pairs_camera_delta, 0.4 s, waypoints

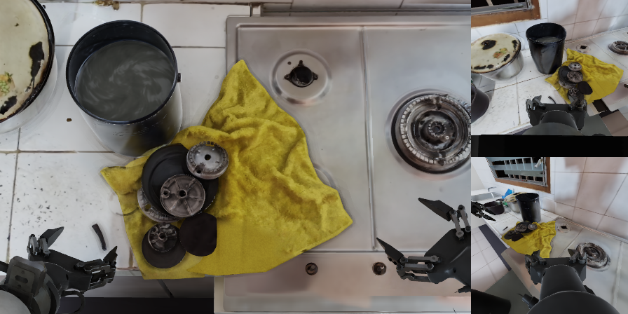R 247 95 1100, -53 -40 74, 74 -65 18, 89. L -226 127 1128, 21 -32 93, 94 32 -10, 89. Camera 1222, 0 -30 -95

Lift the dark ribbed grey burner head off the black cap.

R: position x=-71 y=-69 z=+2 rotation rx=-1.9 ry=-7.5 rz=-27.3 | L: position x=+118 y=-53 z=+36 rotation rx=-10.9 ry=-5.1 rz=+6.6
